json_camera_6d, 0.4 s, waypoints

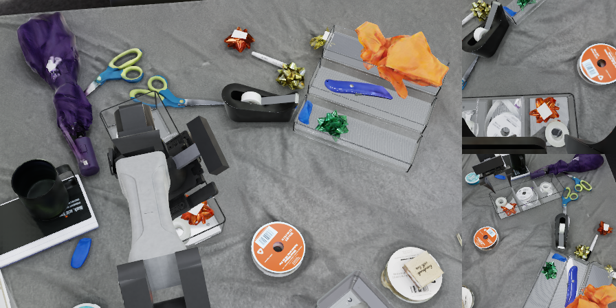R -96 68 1077, 41 15 90, 41 85 -33, 68. Camera 1091, 0 -50 -86
{"arm": {"position": [-0.096, 0.068, 1.077], "rotation": [0.811, -0.509, -0.289, 0.415, 0.848, -0.329], "gripper": 0.068}}

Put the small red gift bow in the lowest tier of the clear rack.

{"arm": {"position": [-0.066, 0.079, 1.125], "rotation": [0.808, -0.537, -0.242, 0.420, 0.814, -0.401], "gripper": 0.068}}
